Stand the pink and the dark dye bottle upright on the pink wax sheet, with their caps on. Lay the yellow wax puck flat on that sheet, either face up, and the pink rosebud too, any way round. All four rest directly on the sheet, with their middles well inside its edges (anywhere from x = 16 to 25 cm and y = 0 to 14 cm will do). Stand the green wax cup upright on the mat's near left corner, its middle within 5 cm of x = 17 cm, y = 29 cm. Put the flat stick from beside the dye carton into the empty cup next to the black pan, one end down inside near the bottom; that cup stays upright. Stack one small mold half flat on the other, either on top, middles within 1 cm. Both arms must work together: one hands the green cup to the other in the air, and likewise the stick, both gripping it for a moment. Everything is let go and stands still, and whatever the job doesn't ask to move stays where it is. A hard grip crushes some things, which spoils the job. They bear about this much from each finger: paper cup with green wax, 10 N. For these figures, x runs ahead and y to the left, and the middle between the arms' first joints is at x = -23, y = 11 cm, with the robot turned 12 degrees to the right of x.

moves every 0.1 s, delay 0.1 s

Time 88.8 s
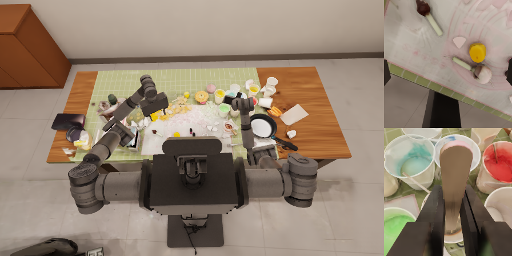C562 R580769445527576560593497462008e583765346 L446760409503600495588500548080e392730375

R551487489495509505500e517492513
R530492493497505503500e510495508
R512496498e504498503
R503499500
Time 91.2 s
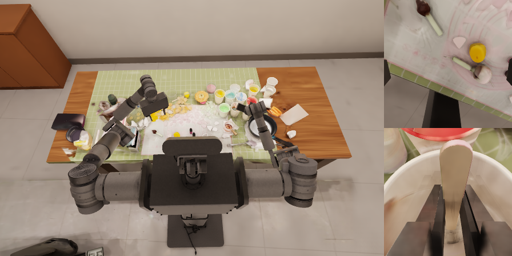C562 R595796444527579554589500455008e614768342 L446760409503600495588500548080e392730375

R500502500500501501511
R500501500500501501511
R499500500500500500505
hold
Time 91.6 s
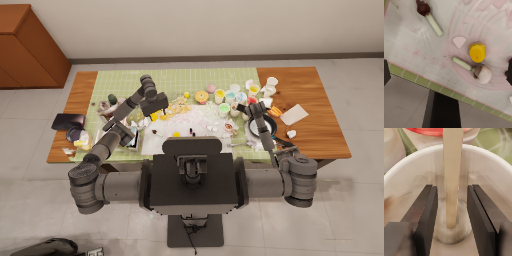C562 R595796443527580554589500455019e614768341 L446760409503600495588500548080e392730375

hold
hold
R499495498
R498489496
R498486496
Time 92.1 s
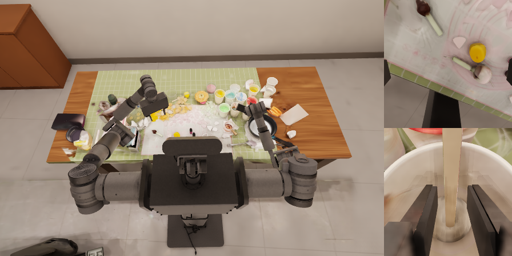C562 R595795442528580554589500454019e614768342 L446760409503600495588500548080e392730375

R498485497
R498486497
R497485497
R498491499
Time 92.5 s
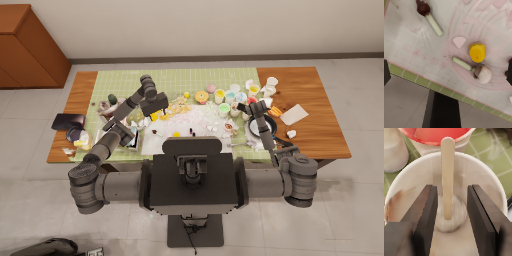C562 R595790440528580554589500454019e614767343 L446760409503600495588500548080e392730375

R498491500500500500512
R498488498500500500512
R498485498
R498485498
